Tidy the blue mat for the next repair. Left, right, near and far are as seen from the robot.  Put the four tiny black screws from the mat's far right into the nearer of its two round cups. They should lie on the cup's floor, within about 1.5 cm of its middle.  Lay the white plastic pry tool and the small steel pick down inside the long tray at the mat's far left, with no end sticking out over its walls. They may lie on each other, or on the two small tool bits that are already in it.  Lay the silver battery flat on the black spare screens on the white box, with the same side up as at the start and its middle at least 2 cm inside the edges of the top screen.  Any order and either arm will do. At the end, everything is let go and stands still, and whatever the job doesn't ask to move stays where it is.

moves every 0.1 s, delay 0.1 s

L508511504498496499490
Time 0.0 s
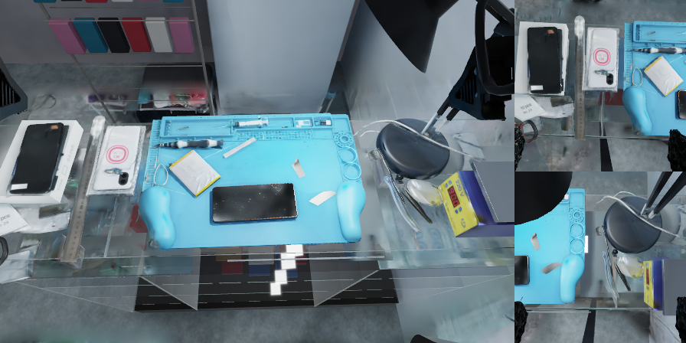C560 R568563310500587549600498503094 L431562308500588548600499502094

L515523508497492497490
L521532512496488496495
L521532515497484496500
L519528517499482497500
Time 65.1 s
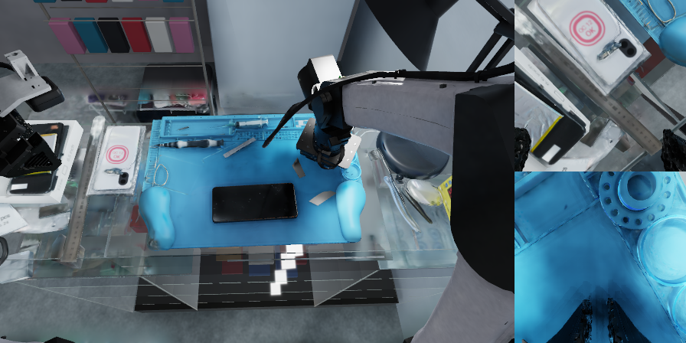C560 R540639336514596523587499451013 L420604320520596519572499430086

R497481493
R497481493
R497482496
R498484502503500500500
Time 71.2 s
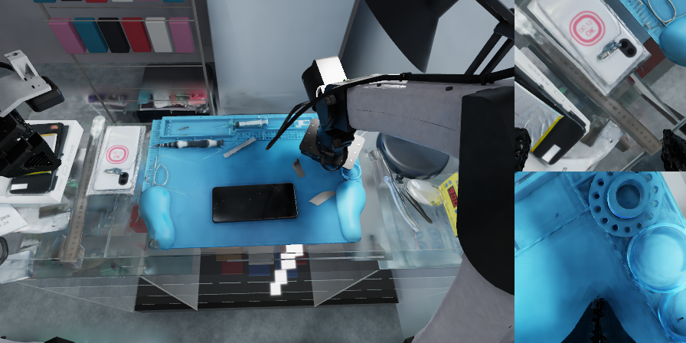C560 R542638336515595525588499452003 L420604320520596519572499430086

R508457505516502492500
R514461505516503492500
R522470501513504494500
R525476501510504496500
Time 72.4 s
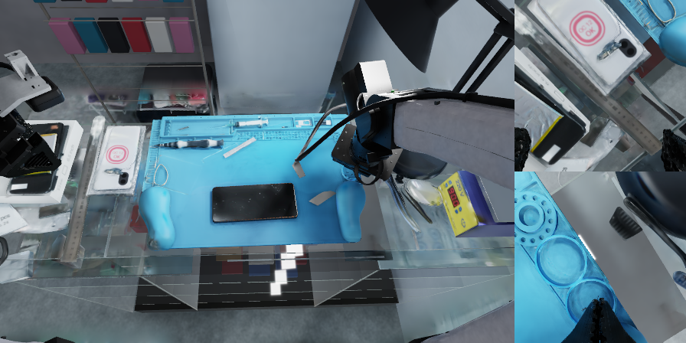C560 R555632330521593530585497448003 L420604320520596519572499430086

R499499504
R499501504499499502500
R499503504
R499504505
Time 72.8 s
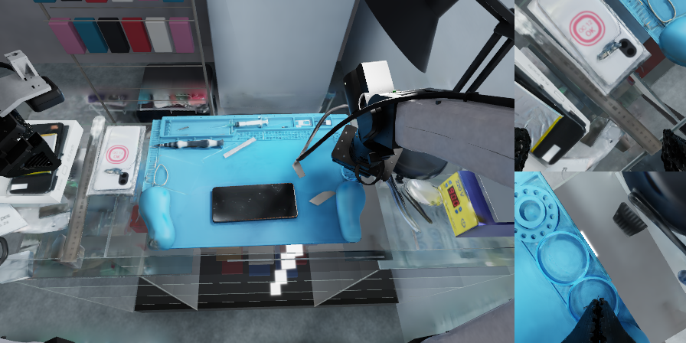C560 R555633329519594528586498449003 L420604320520596519572499430086

R499503506
R500502507
R500501506
R500499506
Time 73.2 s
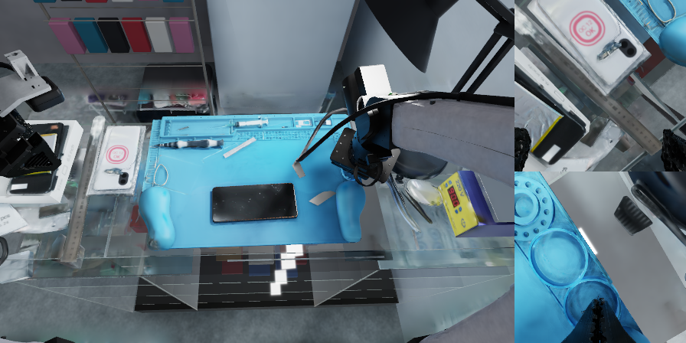C560 R555635329519594527586498449003 L420604320520596519572499430086

R500497506
R500497506
R500497506
R500497506
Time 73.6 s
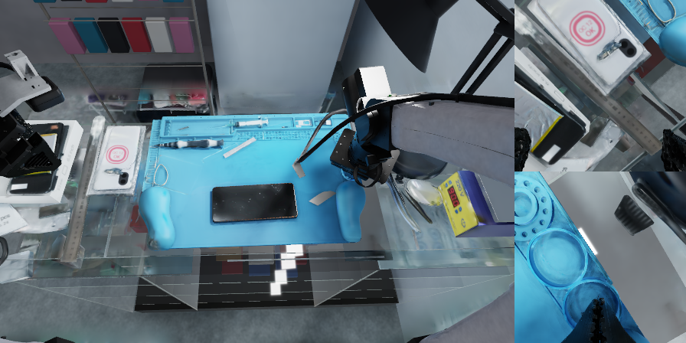C560 R555636329518594527586498449003 L420604320520596519572499430086

R500497505
R500497504
R499497504
R499497504
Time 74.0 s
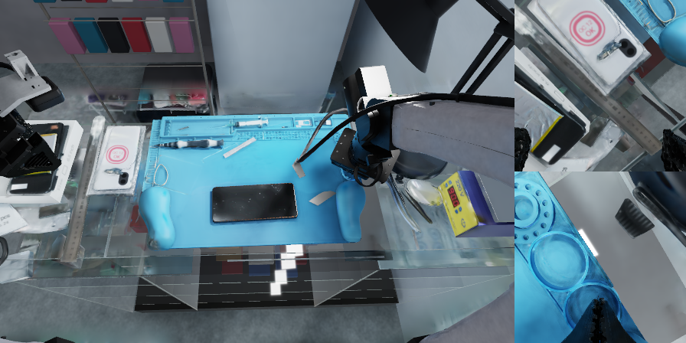C560 R555636330518594528586498449003 L420604320520596519572499430086

R499497503
R499497503
R499497503
R499497503
R499497503
R500497503
R500498501
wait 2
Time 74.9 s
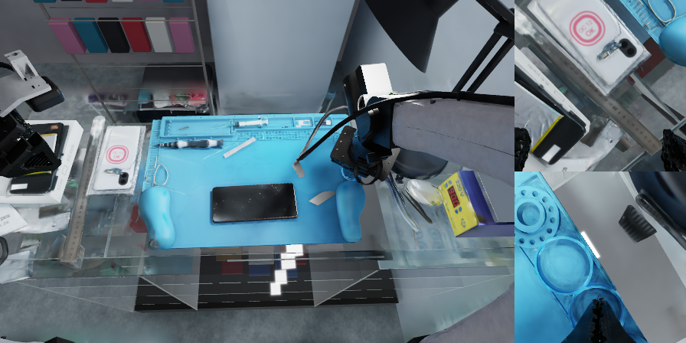C560 R555635331518594529586499449003 L420604320520596519572499430086

hold
R500501500500500500516
R500503500500500500516
R499496500504502498509
R497488501507504495500
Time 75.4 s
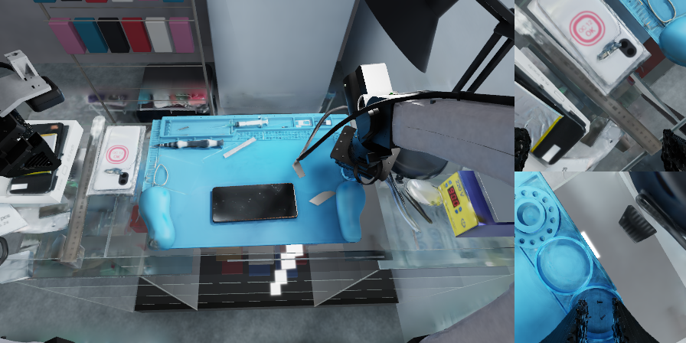C560 R555635331518594529586499449018 L420604320520596519572499430086

R494484504510510493500
R491481505511516490500
R489482510512522490500
R489483515511527490500
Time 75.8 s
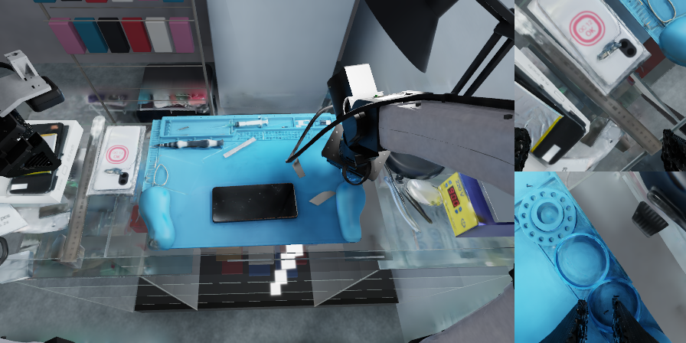C560 R551633332523591533583499444018 L420604320520596519572499430086

R491491513507531490500
R493500507503532489500
R494503500501533488500
R495501498501533488500
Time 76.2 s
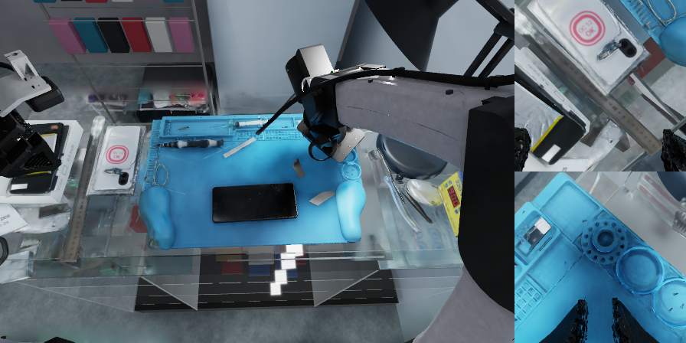C560 R543630342535587535567503426018 L420604320520596519572499430086

R497499497502532487500
R500498496501532487500
R505499496500532486500
R508500498500531487500
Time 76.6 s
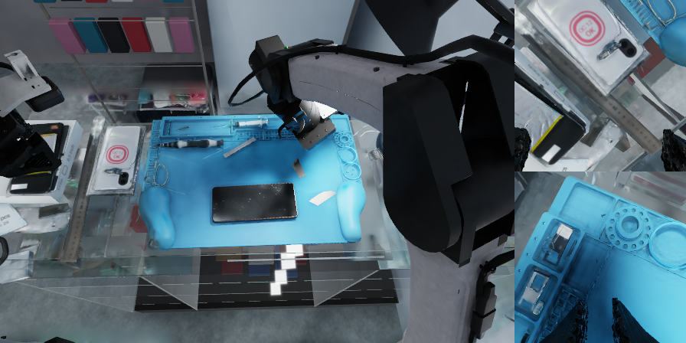C560 R536630348546585527543505410018 L420604320520596519572499430086

R519503504499530488500
R528505509498529489500
R529504502496521489500
R537504498495520490500
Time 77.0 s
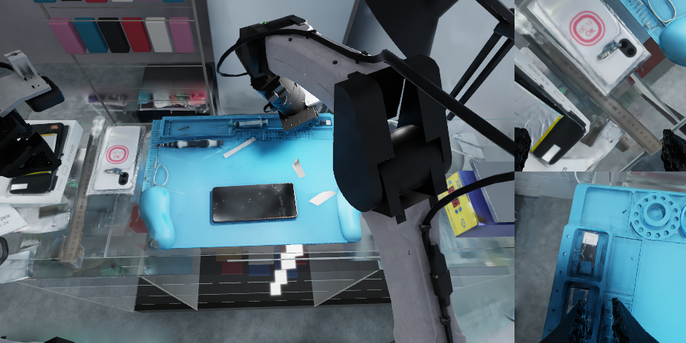C560 R534632357552583518518510402018 L420604320520596519572499430086

R538503493493518490500
R530502496494514491500
R530505490492511490500
R530506482490508490500
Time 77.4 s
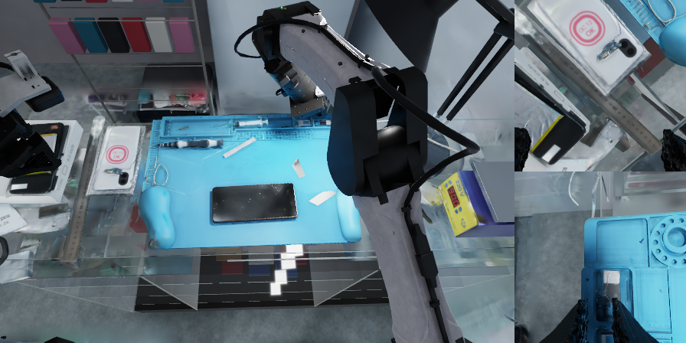C560 R542633362555583511501512401018 L420604320520596519572499430086

R526505481490505490500
R525504483491504491500
R523504484491503491500
R522505484491503491500
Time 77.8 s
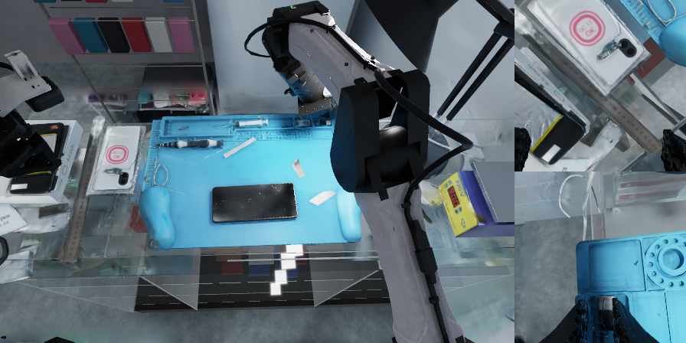C560 R546633362556583506496510401018 L420604320520596519572499430086

R522506484491503491500
R520505485491503491500
R519505485492503492500
R519505486492502492500
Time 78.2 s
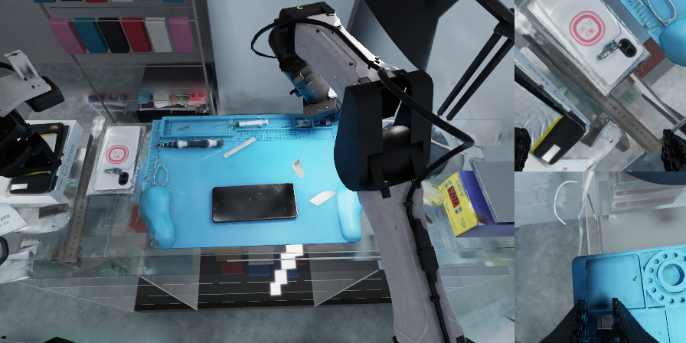C560 R549634361556583503494508401018 L420604320520596519572499430086

R517504485492502492500
R515504485492501492500
R513504485492501492500
R512504484492501492500
